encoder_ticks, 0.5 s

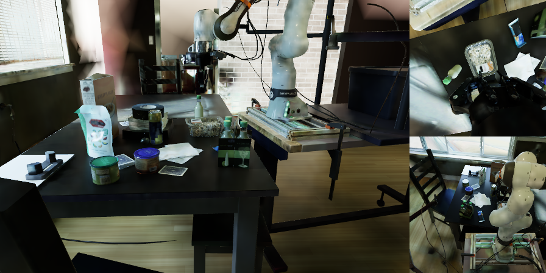R joints -3 -15 -7 -158 -2 144 15, 379 -63 218, 1 2 -100, 39 92 2, 44. Camera 649 1162 402, -21 -93 -32, -98 22 0
2010,1883,1968,251,2025,3681,2223,44

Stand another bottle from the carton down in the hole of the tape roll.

2062,1823,2047,217,2045,3649,2349,44
